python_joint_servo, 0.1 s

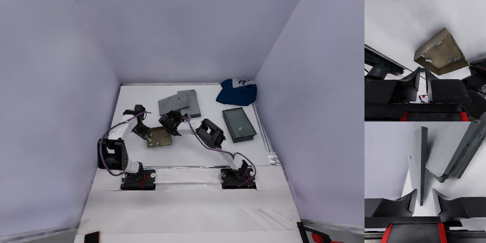R joints 56 139 95 0 64 100, 431 97 48, 92 -24 -32, -39 -43 -81, 46. L joints -5 83 58 -64 -2 -61, 218 261 92, 1 3 -100, 83 -56 -1, 15. Camera -167 40 969, 50 -1 -87, -1 -100 0
right.servo_j([0.978, 2.434, 1.667, -0.006, 1.123, 1.754])
right.gripper.move(0.046)
left.servo_j([-0.089, 1.447, 1.008, -1.124, -0.036, -1.058])
left.gripper.move(0.015)

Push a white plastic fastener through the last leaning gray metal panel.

right.servo_j([0.977, 2.434, 1.657, -0.009, 1.152, 1.747])
left.gripper.move(0.000)
